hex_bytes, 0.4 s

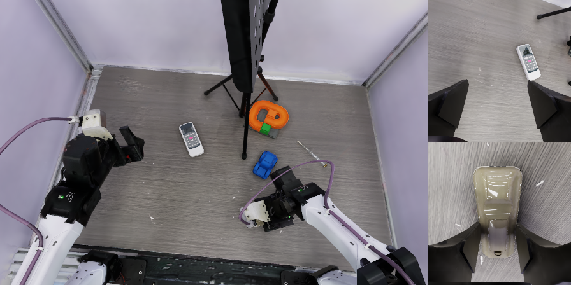R 198 875 125, -31 95 -8, -27 -1 96, 49. L -244 675 291, 9 48 87, 97 -26 4, 87. Camera 892, 1 92 40, 100 -1 0

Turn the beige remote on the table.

7FD8117FB7F380F7F8ECE800800800800800800000
